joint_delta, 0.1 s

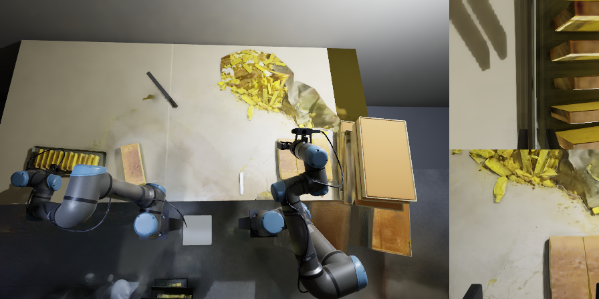R joints -73 -53 -111 -79 83 15, 367 -383 430, 49 0 -87, 0 -100 0, 88. L joints -9 -115 -104 -51 76 -4, 289 866 52, 26 -2 -97, 96 -9 26, 17. Camera -4 1 1566, 28 -6 -96, -2 -100 6

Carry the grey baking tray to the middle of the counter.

L498494498507500499499
